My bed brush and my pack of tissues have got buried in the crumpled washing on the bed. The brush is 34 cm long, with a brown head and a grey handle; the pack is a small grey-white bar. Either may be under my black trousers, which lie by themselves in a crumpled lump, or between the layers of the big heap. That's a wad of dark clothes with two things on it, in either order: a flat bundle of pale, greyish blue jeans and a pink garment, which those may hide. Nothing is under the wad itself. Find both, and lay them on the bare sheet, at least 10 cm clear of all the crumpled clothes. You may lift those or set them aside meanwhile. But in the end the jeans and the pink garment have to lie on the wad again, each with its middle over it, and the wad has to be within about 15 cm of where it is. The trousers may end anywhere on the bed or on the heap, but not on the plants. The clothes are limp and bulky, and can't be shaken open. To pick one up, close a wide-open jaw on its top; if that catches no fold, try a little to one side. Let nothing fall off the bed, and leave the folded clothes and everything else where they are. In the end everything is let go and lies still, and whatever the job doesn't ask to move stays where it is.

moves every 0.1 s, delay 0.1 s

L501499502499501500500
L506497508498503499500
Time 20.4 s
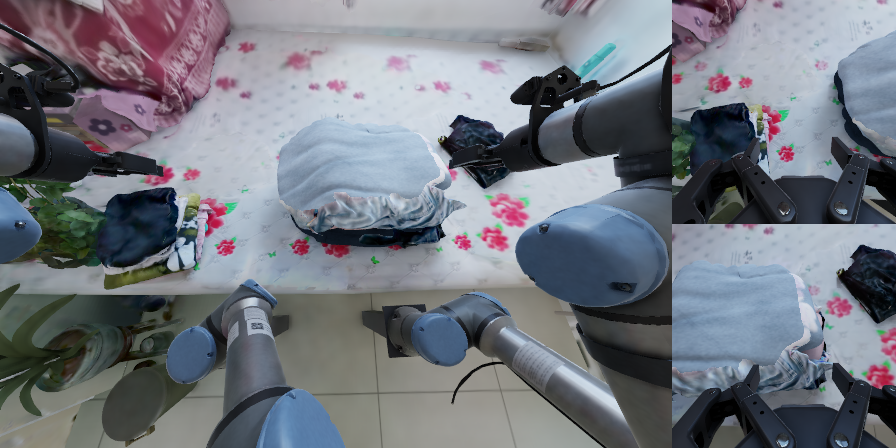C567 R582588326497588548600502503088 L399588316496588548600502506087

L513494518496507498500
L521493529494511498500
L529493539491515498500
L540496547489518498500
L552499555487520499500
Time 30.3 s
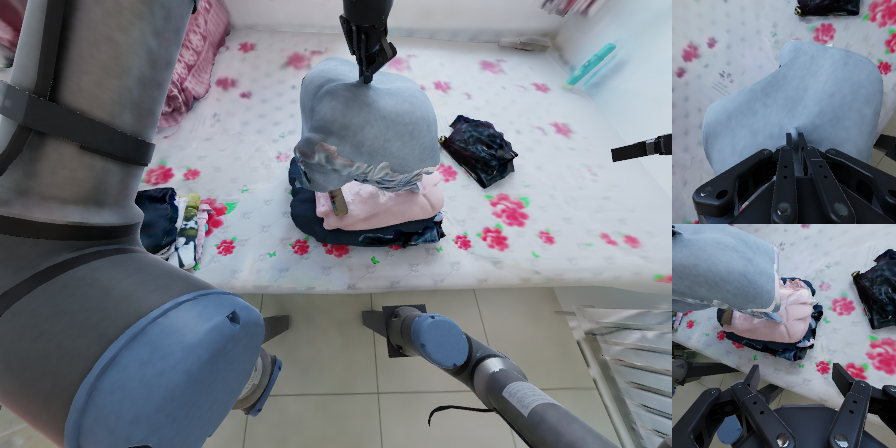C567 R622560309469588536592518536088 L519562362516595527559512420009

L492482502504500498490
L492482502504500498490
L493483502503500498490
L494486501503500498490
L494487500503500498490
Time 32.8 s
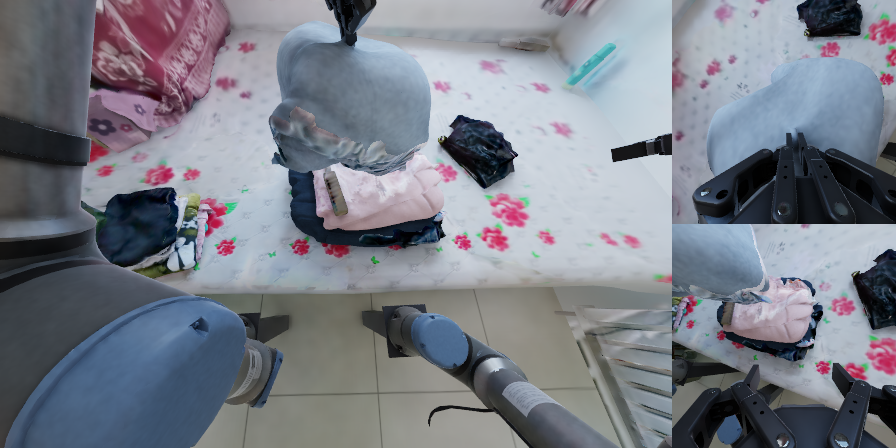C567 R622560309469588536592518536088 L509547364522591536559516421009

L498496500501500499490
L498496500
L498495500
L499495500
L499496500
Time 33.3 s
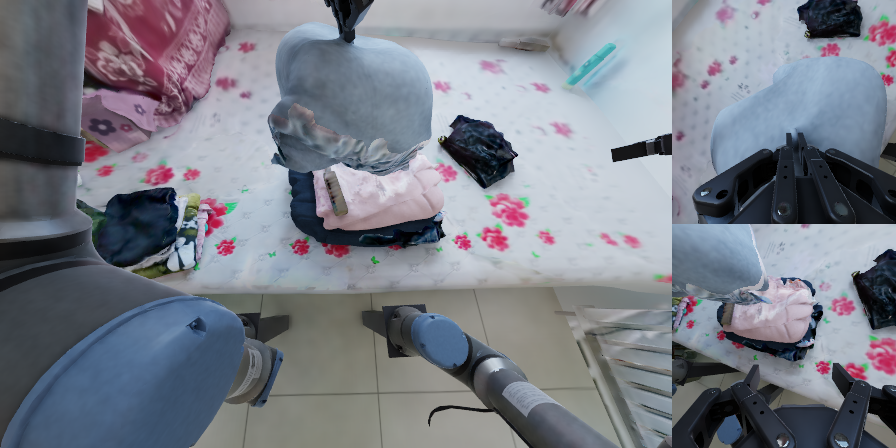C567 R622560309469588536592518536088 L508546364523590536560516421009

hold
hold
hold
hold
L490500507501499500490
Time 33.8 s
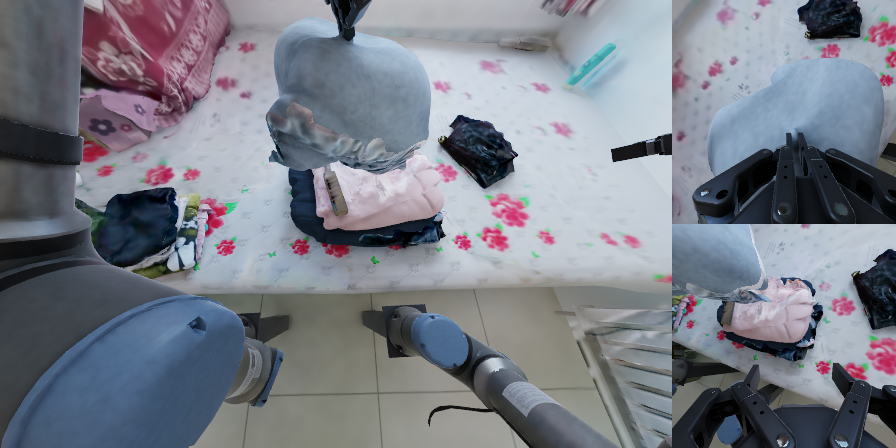C567 R622560309469588536592518536088 L508546365523590536560517421009

L460503525501496502490
L417507546501492505490
L374510561500489507490
L407509542500492505490
L391510538499491505490
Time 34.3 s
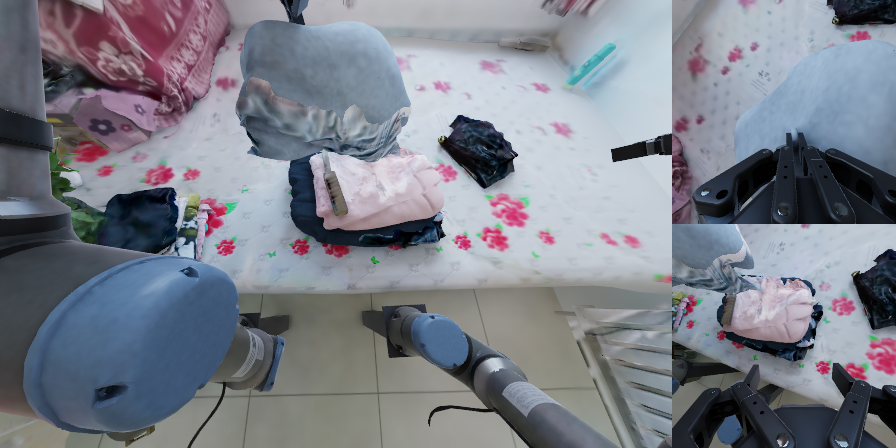C567 R622560309469588536592518536088 L478548380515591539566521428009

L371512532499490506490
L381508528499491506490
L387510515498492505490
L388510507498492504490
L399509505498492504490
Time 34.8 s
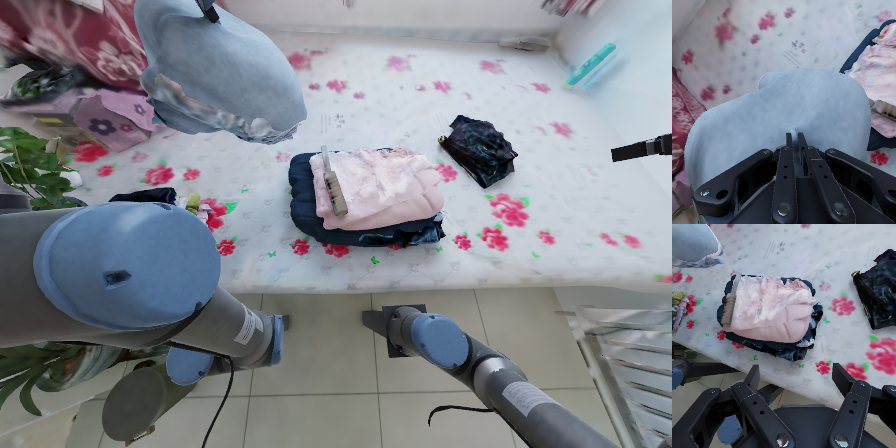C567 R622560309469588536592518536088 L421552392501592539574526438009

L427508499498494503490
L454505498499496502490
L459503497499497501491
L490502499
hold
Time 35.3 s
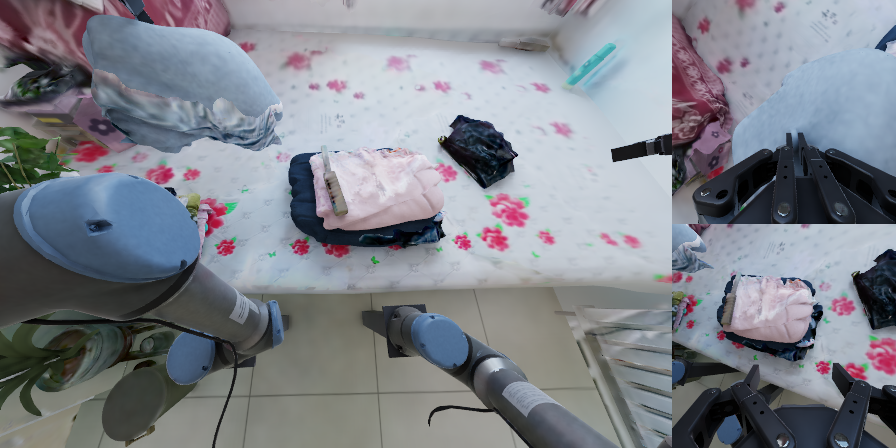C567 R622560309469588536592518536088 L399555392496593537577527442009

hold
hold
hold
hold
hold
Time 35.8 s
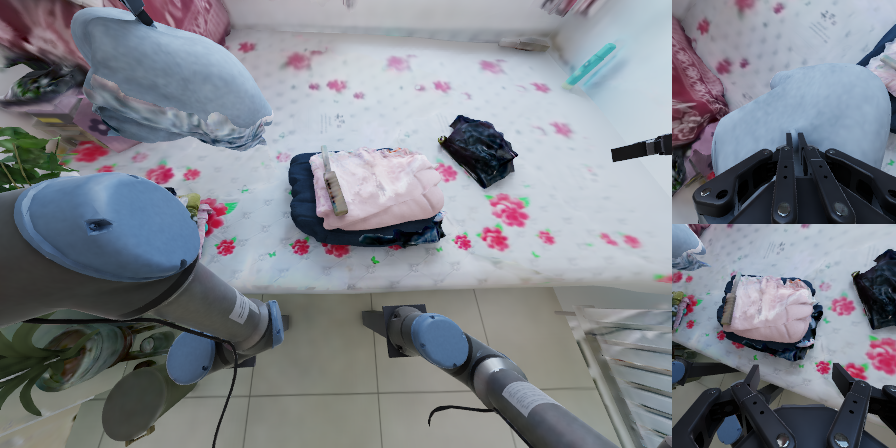C567 R622560309469588536592518536088 L400554392496593537577527442009

hold
hold
hold
hold
hold
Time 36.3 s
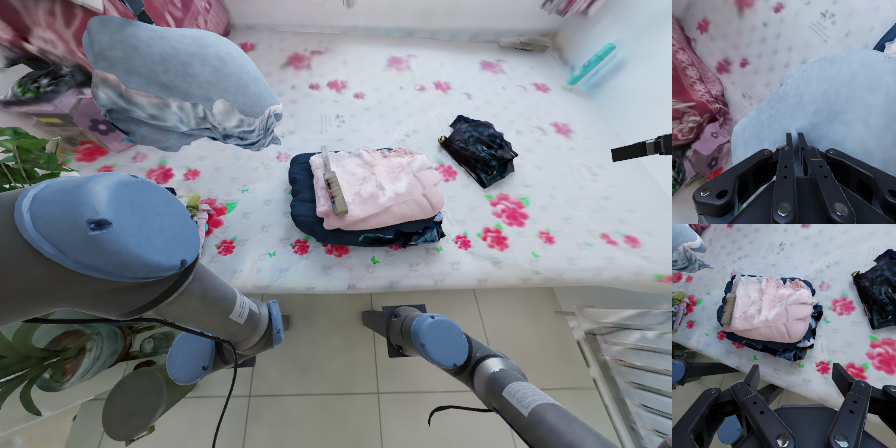C567 R622560309469588536592518536088 L400555392496593537577527442009

hold
hold
hold
hold
hold
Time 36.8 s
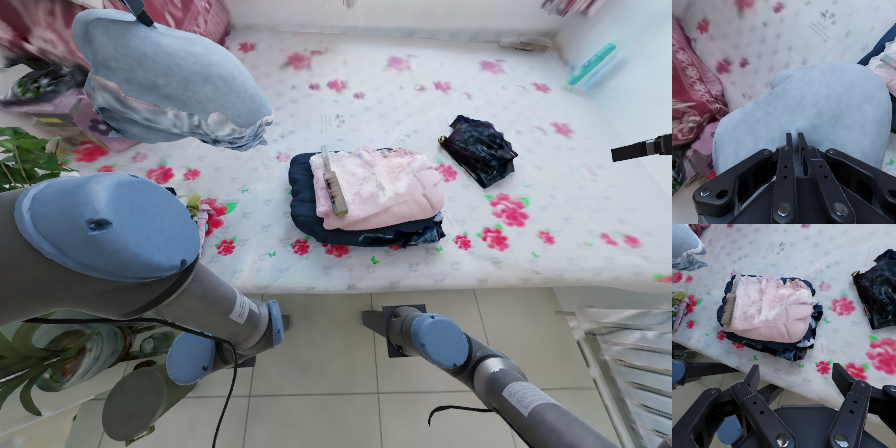C567 R622560309469588536592518536088 L399555392496593537577527442009

hold
hold
hold
hold
hold
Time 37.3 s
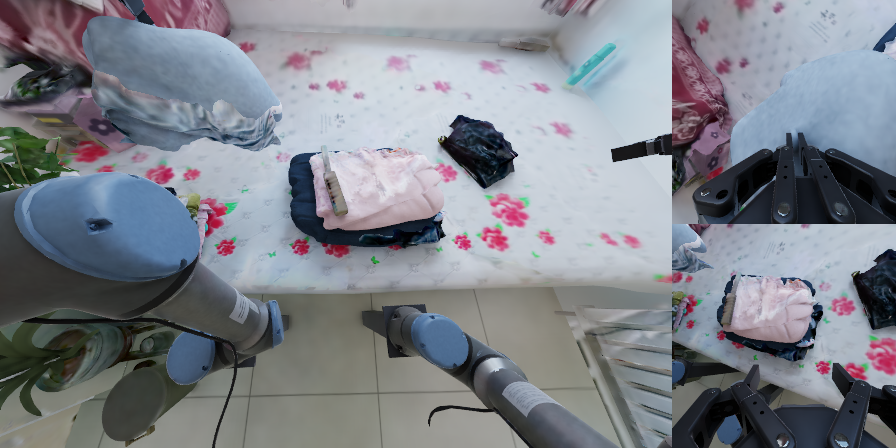C567 R622560309469588536592518536088 L399555392496593537577527442009

hold
hold
hold
hold
hold
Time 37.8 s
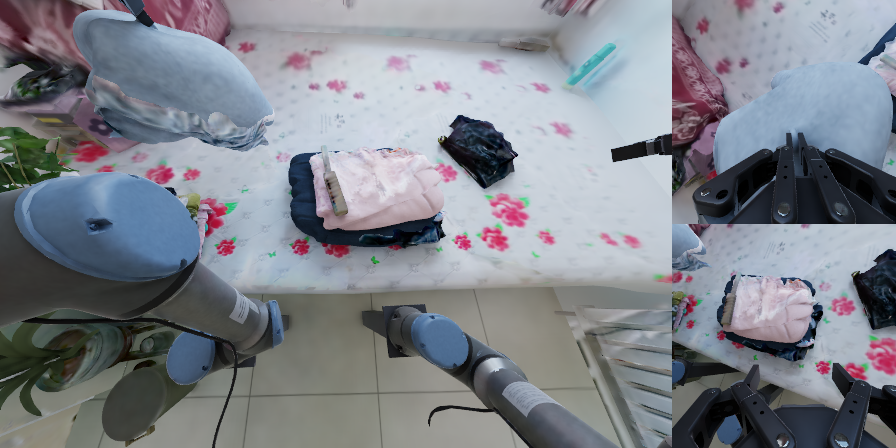C567 R622560309469588536592518536088 L399555392496593537577527442009

hold
hold
hold
hold
hold
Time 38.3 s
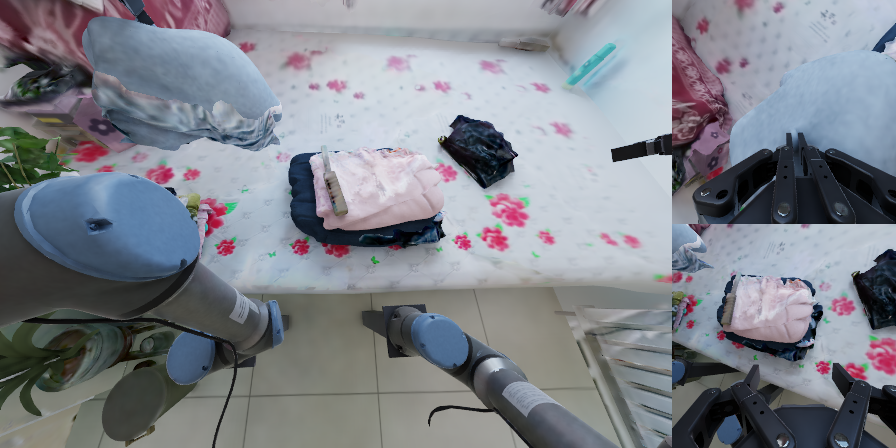C567 R622560309469588536592518536088 L399555392496593537577527442009

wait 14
R499501503499500500500
R496507511497500500500
R490515524495500500500
R482525537493500501500
R472533547490500501500
R462541555488500500500
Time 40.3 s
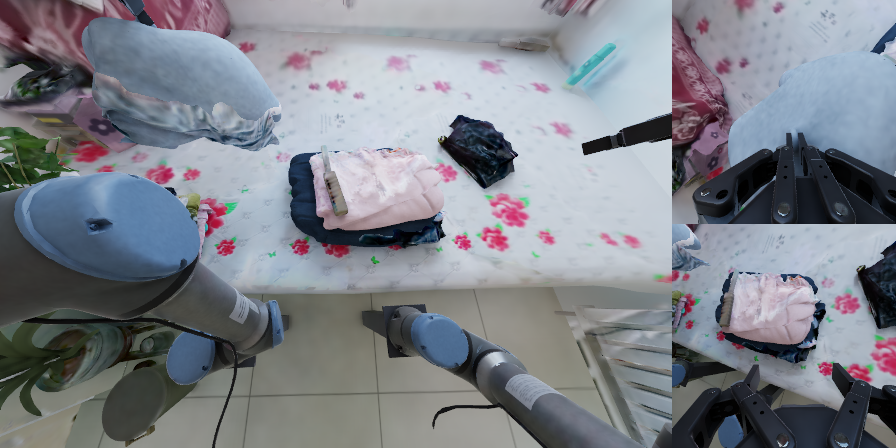C567 R618566318468590530592521534088 L399555392496593537577527442009

R450547560487501499500
R438553562487501497500
R425557561487501496500
R414560556488501494500
R404563549489502492500
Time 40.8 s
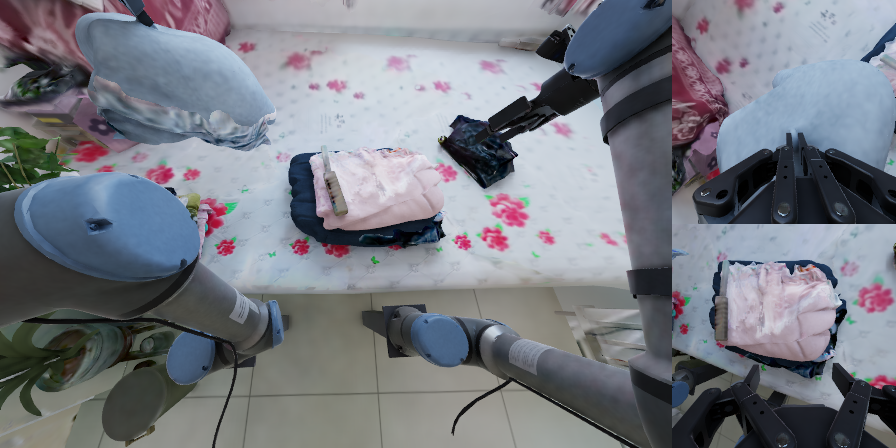C567 R588590347473596510593523528088 L399555392496593537577527442009

R396564539490502491500
R391564528492501490500
R390562516494501490500
R393560505496501490500
R400555496498502491500
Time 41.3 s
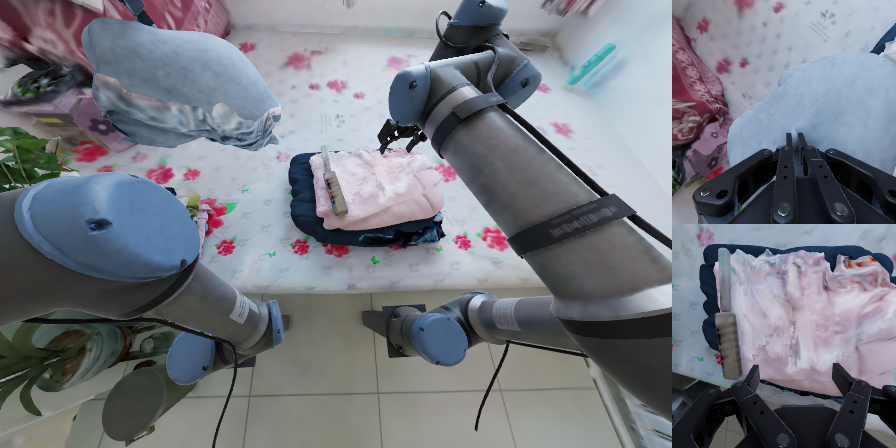C567 R540618359488599499597512523088 L399555392496593537577527442009

R410550489499502491500
R422543485500501492500
R436536483501501494500
R453527485501501496500
R471517490
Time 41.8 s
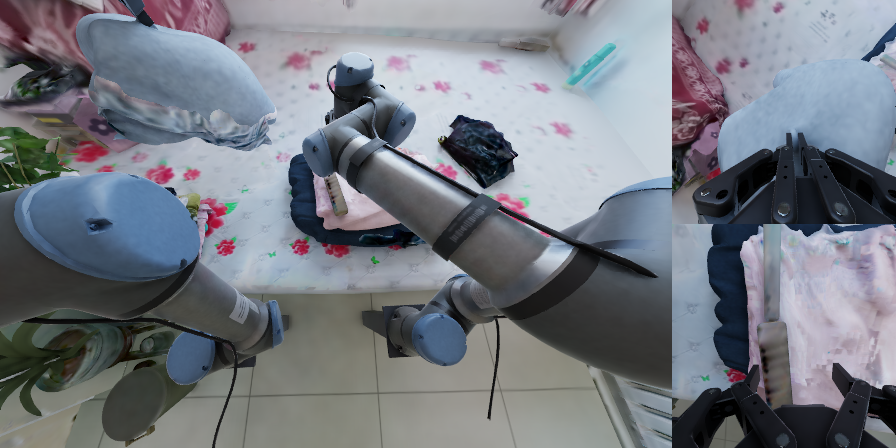C567 R508635353498600499598502521088 L399555392496593537577527442009

R487508496
R496503499
hold
hold
hold
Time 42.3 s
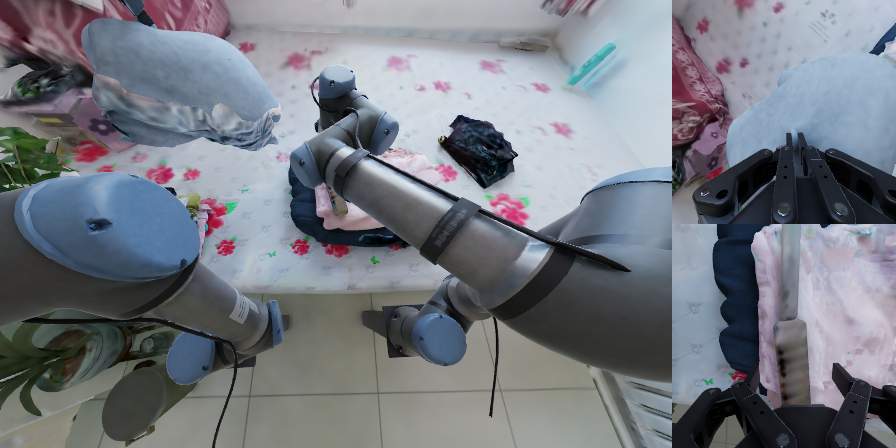C567 R503638352500600500598500521088 L399555392496593537577527442009

hold
hold
hold
hold
hold
